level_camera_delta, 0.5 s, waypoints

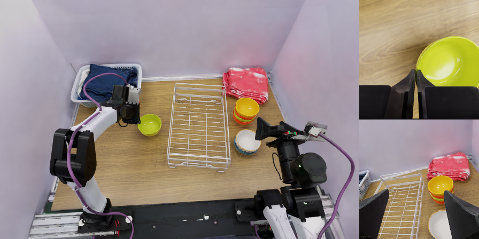R 306 563 371, 1 -15 99, 95 30 3, 84. L -195 806 539, 27 80 53, 96 -17 -23, 4. Camera 896, 0 83 56, 100 0 0

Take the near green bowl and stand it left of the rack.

R500505505498500500501 L501504494497502501496
